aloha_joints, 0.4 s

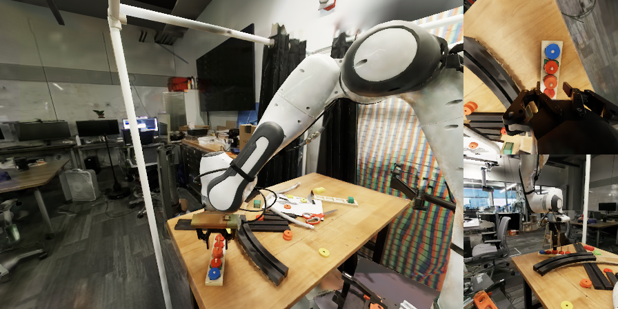R joints 6 26 10 -120 -9 146 67, 564 163 52, 0 0 -100, 71 71 0, 59. Camera 128 480 524, 72 -65 -24, -68 -73 -3
[0.097, 0.452, 0.182, -2.087, -0.156, 2.546, 1.174, 0.70]

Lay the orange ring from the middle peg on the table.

[0.102, 0.482, 0.176, -2.080, -0.163, 2.568, 1.179, 0.70]
